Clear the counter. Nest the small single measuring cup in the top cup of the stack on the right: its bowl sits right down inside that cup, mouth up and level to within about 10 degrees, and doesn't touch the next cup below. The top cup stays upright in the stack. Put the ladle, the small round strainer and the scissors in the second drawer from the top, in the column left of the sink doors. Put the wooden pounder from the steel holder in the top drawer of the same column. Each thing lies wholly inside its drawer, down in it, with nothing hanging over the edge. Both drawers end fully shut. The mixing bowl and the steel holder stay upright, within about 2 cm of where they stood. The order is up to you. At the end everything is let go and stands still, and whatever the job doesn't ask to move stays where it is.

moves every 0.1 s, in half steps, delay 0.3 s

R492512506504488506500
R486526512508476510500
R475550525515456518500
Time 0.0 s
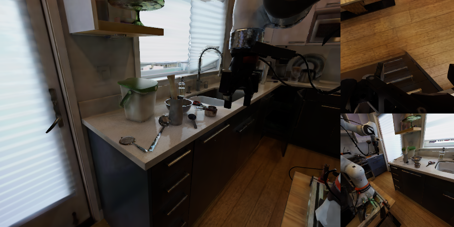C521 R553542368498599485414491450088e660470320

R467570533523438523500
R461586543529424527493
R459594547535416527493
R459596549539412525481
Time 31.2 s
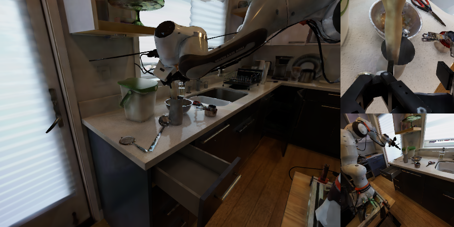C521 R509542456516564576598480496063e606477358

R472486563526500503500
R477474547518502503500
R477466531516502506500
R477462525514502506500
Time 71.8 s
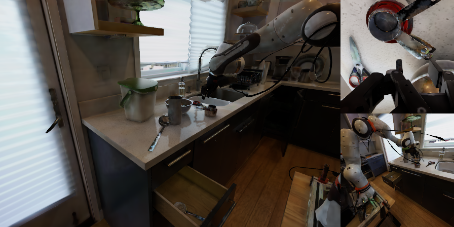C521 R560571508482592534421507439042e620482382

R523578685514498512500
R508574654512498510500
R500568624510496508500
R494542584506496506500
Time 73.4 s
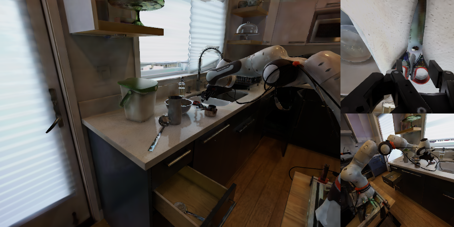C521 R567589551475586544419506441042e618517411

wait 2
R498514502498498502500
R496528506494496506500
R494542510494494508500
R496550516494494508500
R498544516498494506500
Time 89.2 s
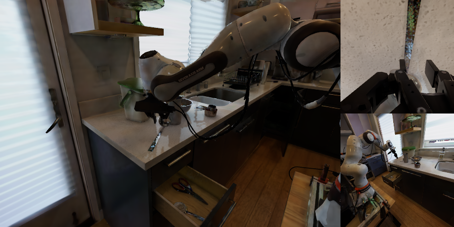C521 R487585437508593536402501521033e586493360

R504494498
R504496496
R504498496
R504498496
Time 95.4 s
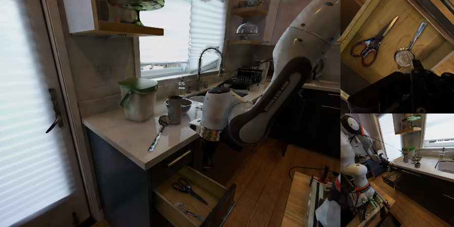C521 R537618386497599510498510401000e616472351

R449594551502496508500
R465558531
R476528517
R484506510
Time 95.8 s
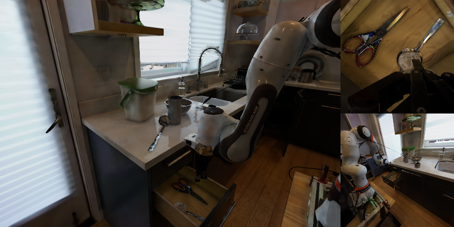C521 R532637393492599509506510401000e599482361

R490492508
R494490506
R498492504
R502494502
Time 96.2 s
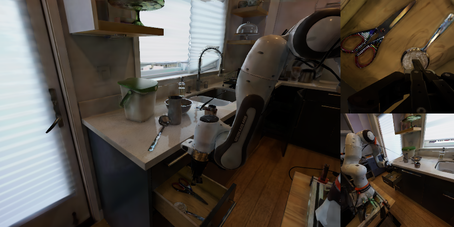C521 R529644396491599509506510401000e593488364

R502494502
R502494500
R502494498
R502496498
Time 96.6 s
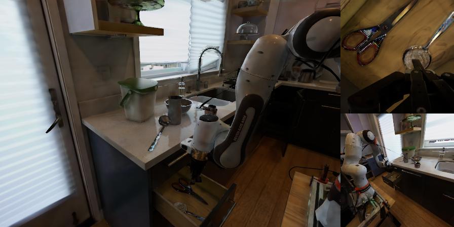C521 R528644397490599510507511401000e593488364

R504496496
R504498496
R504498496
R506500496
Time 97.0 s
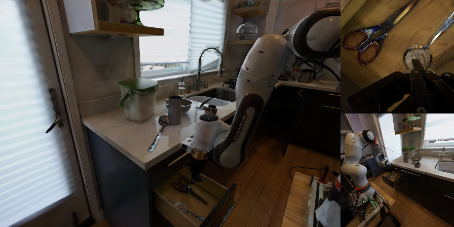C521 R528643397490599510507511401000e593488364

R506500498
R506500498
hold
hold
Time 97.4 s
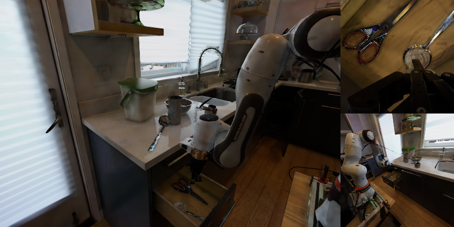C521 R528643397490599510507511401000e593488364

hold
hold
hold
R502478496500502500500
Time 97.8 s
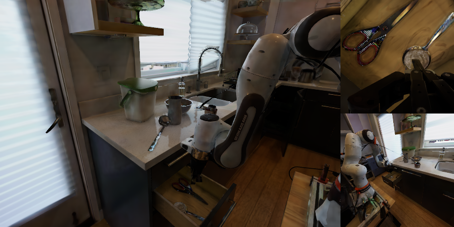C521 R529643396490599510506511401000e594487363

R506456494498506500500
R500412496496520500500
R496376500494534498500
R478346511492552500500
R467332519492564500500
R451332529494576500514
R439340540498586500509
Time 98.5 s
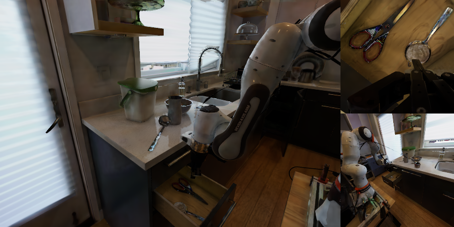C521 R528632397491599510497509400000e600482360

R427354552504594502520
R420368562508600502510
R414386574514602502522
R410398585520604501512
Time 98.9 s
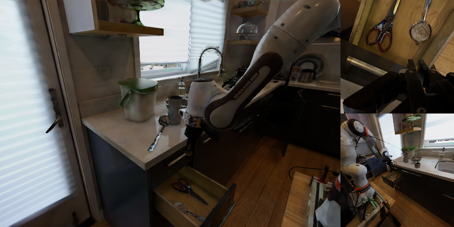C521 R522607401493599510462506408011e612474354

R407418597524604503511
R401438605526604503500
R399468615528604507500
R398490625528604507500
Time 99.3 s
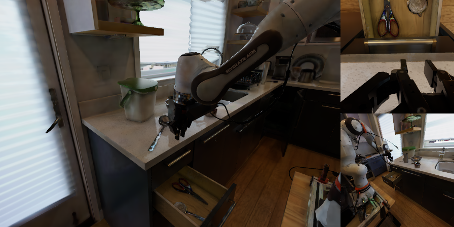C521 R511586408495599516423506437032e613473353

R404522631530598509500
R408542635530592509500
R427560618526570505500
R445570598522550503500
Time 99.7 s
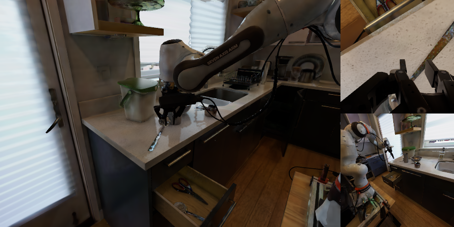C521 R499577420500597525402505483033e603479355

R464556569518532499500
R477536549514520498500
R483516534512512498500
R489506528510508498500
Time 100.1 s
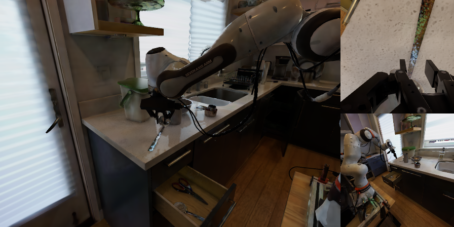C521 R491584433505595532401500515033e591488358

R493506524510506496500
R495510522510506496500
R495514520508506496500
R494514514506504498500
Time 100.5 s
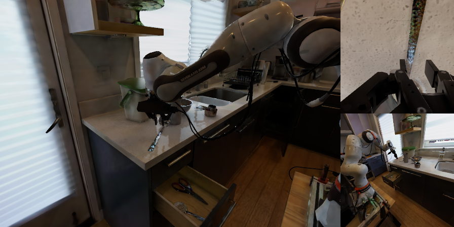C521 R489585436506594533402499519033e587492359

R496508508
R498502504
R502496502
R504494500
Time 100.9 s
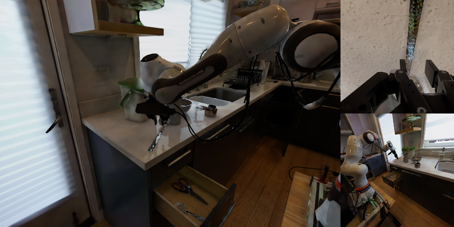C521 R488587438508593537402500522033e586493360

R504496498
R504498498
R504498496
R504498496
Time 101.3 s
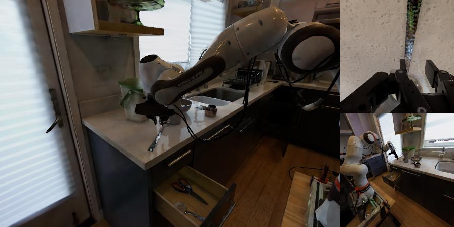C521 R488587439508592537402500522033e585494360

R504498496
R504498496
R504498496
R504498496
R504500496
R504500496
R504502496
R504502496
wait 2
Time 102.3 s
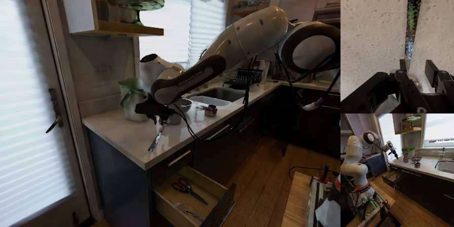C521 R488587439508592537403500522033e585494360

hold
hold
hold
hold
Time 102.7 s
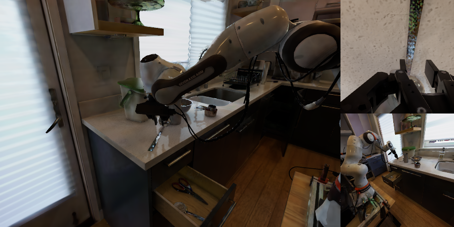C521 R489587438509593537403500522033e586494360

R500520512500498500500
R503538520500496500500
R503558528
R499572536
R495568532
R491558526
R487542518
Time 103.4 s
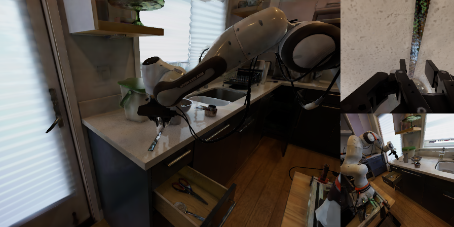C521 R491591440509593536402501522033e586494361

R484532514
R484528510
R484528510
R484524510
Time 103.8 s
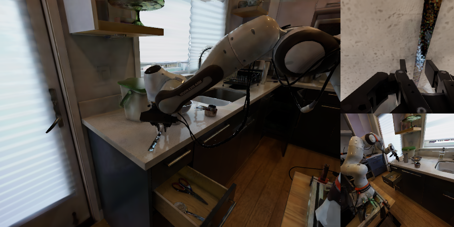C521 R492598442509593536402501522033e584497363

R486520510
R486514510
R486512510
R486510510
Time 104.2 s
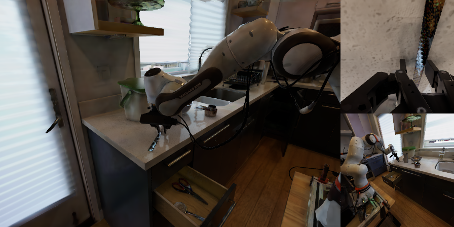C521 R491600442509593536402501521033e583497363

R486510510
R488510510
R490510508
R492510506
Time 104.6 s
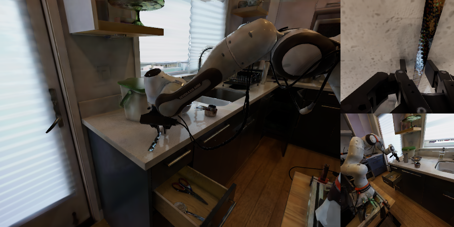C521 R491601443509593536402501521033e583498363

R494510506
R496510504
R498510502
R500510502
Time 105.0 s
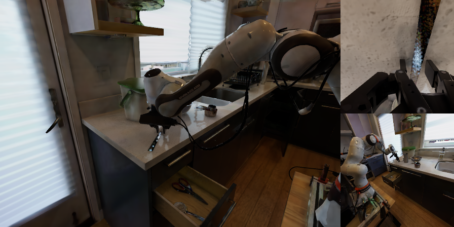C521 R490601443508593537402500521033e583498363

R502510500
R502510500
R502510500
R502508500498498498467
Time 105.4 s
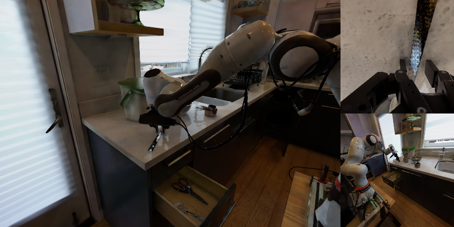C521 R489601444507593537402500520033e582499363

R504506498498498498467
R504506498498500498469
R504508496498500500479
R504508494498500500485
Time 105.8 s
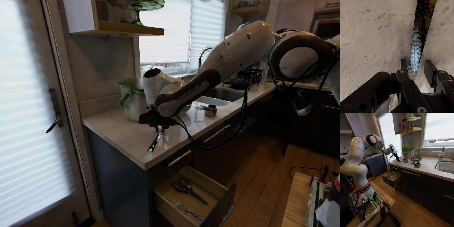C521 R489601444507593537402500520025e582499363

R504508494498500500485
R504508494498500500485
R504508494
R504508494
R504508494
R504508494
R504508494
R504508494
R504508494
R494486494498492498490
R486466496498486498490
R478440485496464496490
R473416477494448494490
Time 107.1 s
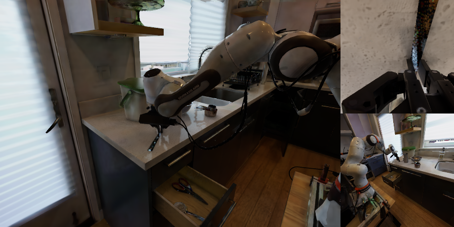C521 R489601444507592537402500519014e582499364

R500396446490432490490
R534384419488422484490
R577386388485418482490
R614396365483416478490
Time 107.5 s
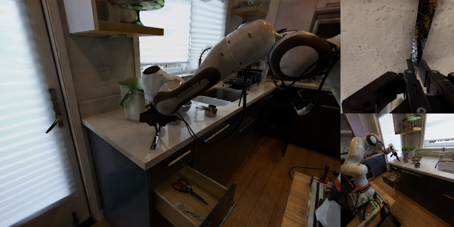C521 R485597443503593537400503502014e584498364

R642420352485418478490
R660442345485420478490
R668470345487424482490
R672492347488428484490
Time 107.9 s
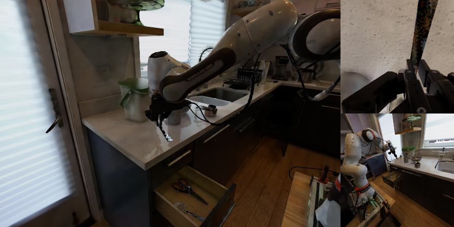C521 R489584431498595531408510462014e594487361

R670514351488430486490
R668528355488430488490
R654554368486432490490
R643574378486432490490
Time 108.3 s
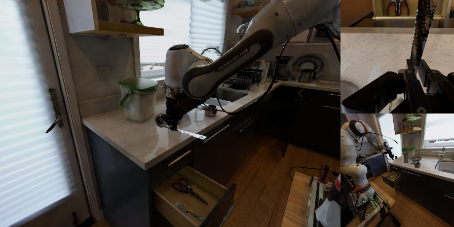C521 R508582412498597524431516430014e611474354

R619604401486434490490
R598626419486436490490
R570642442486440490490
R549654461486442492490
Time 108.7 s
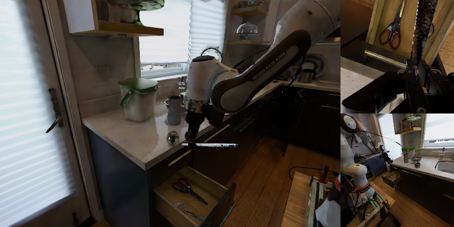C521 R526593395499598518461516409014e623469349

R518654489490450496490
R496652516492458500490
R467634547498474508490
R442618570500484516490
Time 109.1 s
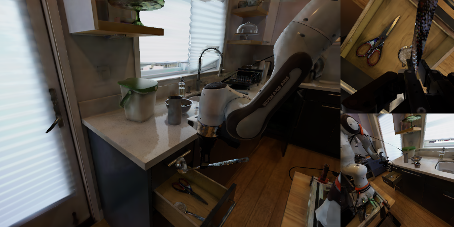C521 R536614387499599512493511401014e617472351

R440594566502494516490
R450576553502498512490
R469546531502500506490
R480518517
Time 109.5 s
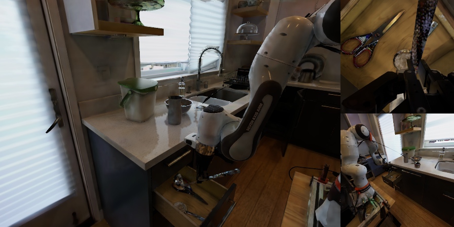C521 R533635391494599509507509401014e601481359

R488494508
R492482506
R496478504
R500480504
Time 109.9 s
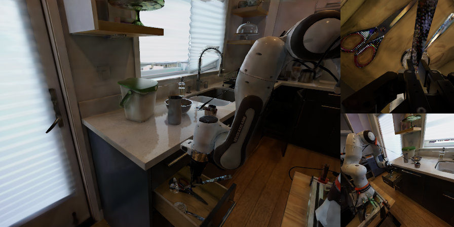C521 R529645396491599509507510401014e592489365

R502482502
R504482500
R504486498
R508490496
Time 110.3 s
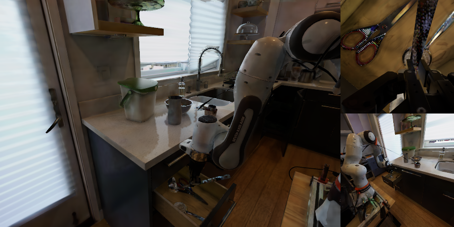C521 R527645397490599509507510401014e592489365

R510496494
R510498496
R508500498
hold
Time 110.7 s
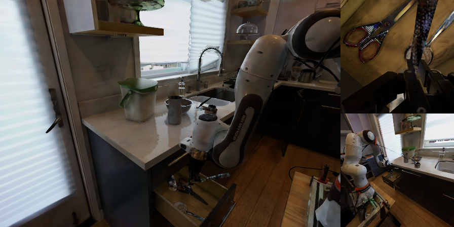C521 R527643397489599510507511401014e593488364

hold
hold
hold
R496522504502498498490
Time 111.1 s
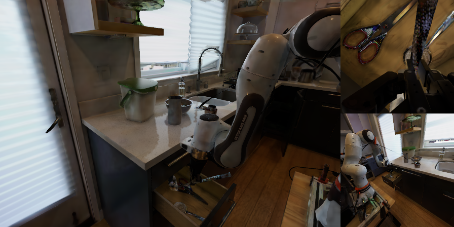C521 R528643397490599510507511401014e593488364

R494544510504494496490
R489568518508490494490
R481590527512486494490
R465602535516488498490
R453606539522490501490
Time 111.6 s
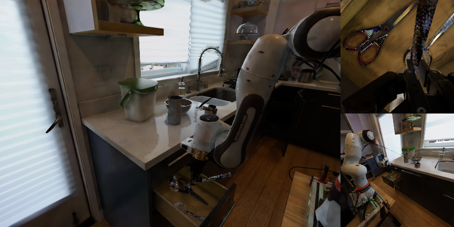C521 R529644397491599511508512401014e592489363

R443598538524498509490
R437590532525506517490
R437578526521514525490
R441568522515520532490
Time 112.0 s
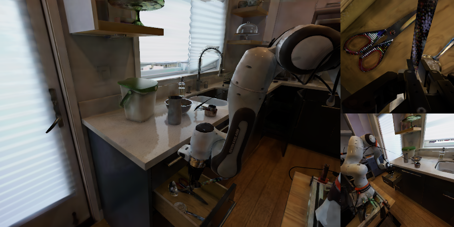C521 R528654401493598517513518402014e583497360

R453560521507522534490
R463554521499522536490
R475550523491522536490
R485546520483520534490
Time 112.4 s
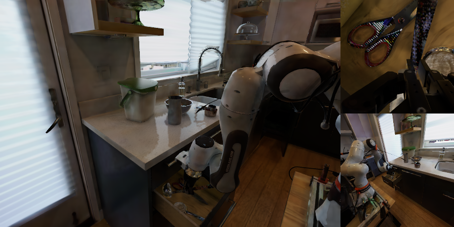C521 R521662403484595527505528404014e573508354

R490544516477518531490
R492540512475514529490
R492536506477510525490
R490532500479508523490
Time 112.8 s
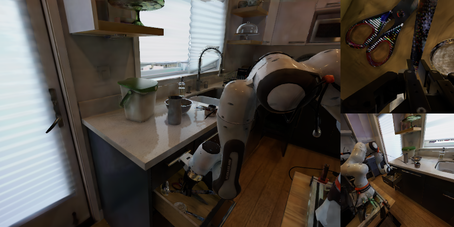C521 R518666406473592527492526404014e571515358

R490532494479506521490
R490534490479506521490
R490538490479506519490
R490542492479506519490
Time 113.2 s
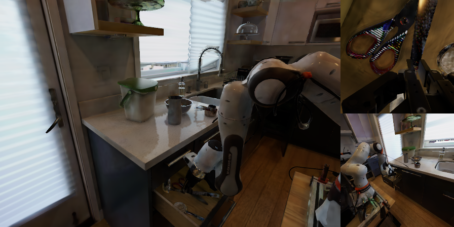C521 R520669409466592521485517403014e574517371

R488536492482504515490
R486530490486502512490
R484522486490502510490
R481518483492502510490
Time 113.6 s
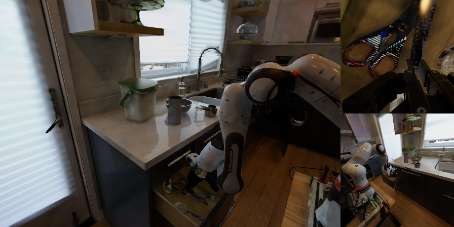C521 R521671410462591515482509402014e577520379

R481516481492502510490
R485516482492502510490e505526522
R490516486494502508490
R496514494496502504490
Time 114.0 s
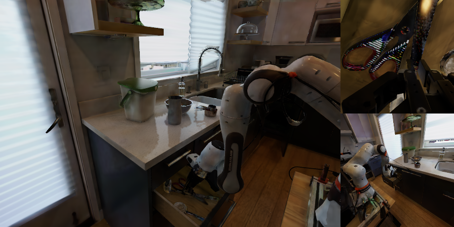C521 R520673411461591514482507402014e579522382

R498508500
hold
R498496502
R500496500
